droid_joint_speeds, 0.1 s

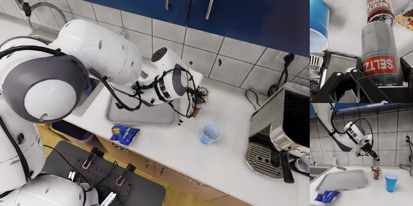R joints 9 25 -37 -120 -44 166 80, 605 -322 324, 27 -55 -79, 89 45 -1, 59. Camera 86 -300 1003, 49 21 -84, 39 -92 0

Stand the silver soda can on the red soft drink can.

[0.01, 0.01, -0.02, -0.01, -0.02, 0.04, 0.01, 0.79]
